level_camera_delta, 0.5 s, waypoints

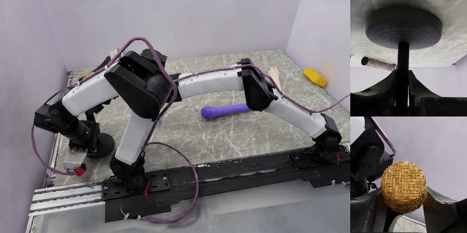R -256 423 622, -90 -24 -36, -20 -51 83, 48. L -270 618 641, 5 87 50, -100 1 8, 17. Camera 687, 0 65 76, 100 1 0

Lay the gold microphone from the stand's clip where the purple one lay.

R503485499503498502456 L501504500500500499483
